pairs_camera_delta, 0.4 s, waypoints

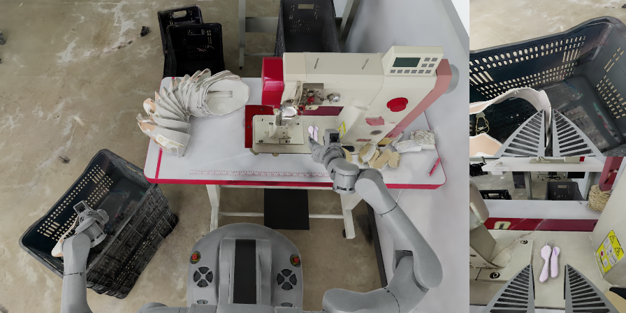R 327 -68 1233, -1 -39 92, 100 -2 0, 48. L -611 254 1368, -36 -1 93, 76 -57 29, 8. Camera 1124, -2 -48 -88

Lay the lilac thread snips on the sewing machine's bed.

R: position x=+3 y=-2 z=-3 rotation rx=+0.3 ry=+0.1 rz=+0.2 grip=+2 | L: position x=-17 y=+61 z=+136 rotation rx=-9.1 ry=+5.5 rz=-6.4 grip=-8
